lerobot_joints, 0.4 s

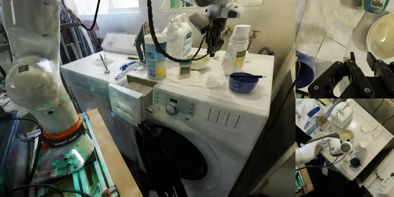R joints 0 19 -6 -96 14 125 12, 696 -29 118, 16 14 -98, 41 89 20, 28. Camera 89 -482 354, 38 73 -57, 86 -51 -8
{"j1.pos": -0.3, "j2.pos": 19.4, "j3.pos": -5.7, "j4.pos": -95.9, "j5.pos": 14.2, "j6.pos": 124.8, "j7.pos": 12.0, "grip.pos": 33}

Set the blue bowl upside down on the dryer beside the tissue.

{"j1.pos": -3.1, "j2.pos": 25.2, "j3.pos": -2.6, "j4.pos": -87.1, "j5.pos": 19.3, "j6.pos": 116.1, "j7.pos": 4.6, "grip.pos": 33}
